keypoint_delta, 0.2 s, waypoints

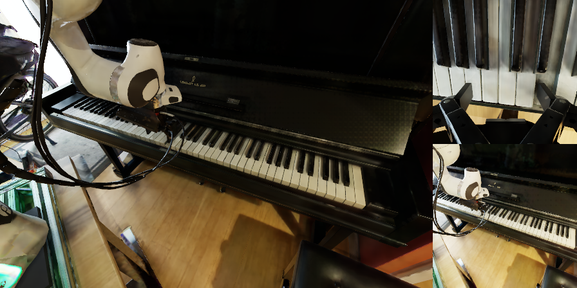R -244 476 528, -17 98 7, 90 18 -39, 88. Camera 476, -4 70 71, 100 5 0

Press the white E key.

R500490497500500501500501501
